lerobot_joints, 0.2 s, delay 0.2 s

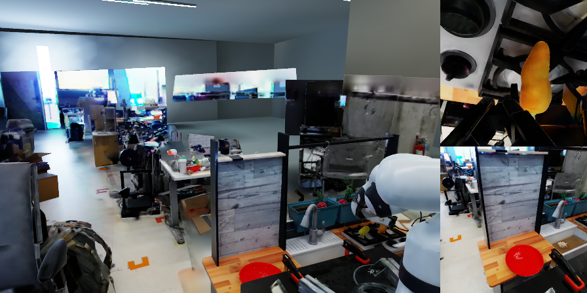R joints -32 100 -28 -33 13 157 36, 608 -595 64, 21 -49 -84, 93 38 1, 54. Camera -351 598 763, 93 -30 -22, -31 -95 0
{"j1.pos": -32.1, "j2.pos": 99.8, "j3.pos": -28.2, "j4.pos": -32.5, "j5.pos": 12.9, "j6.pos": 157.2, "j7.pos": 36.0, "grip.pos": 62}

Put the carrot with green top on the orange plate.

{"j1.pos": -32.1, "j2.pos": 100.4, "j3.pos": -27.9, "j4.pos": -32.7, "j5.pos": 12.4, "j6.pos": 157.3, "j7.pos": 36.2, "grip.pos": 62}
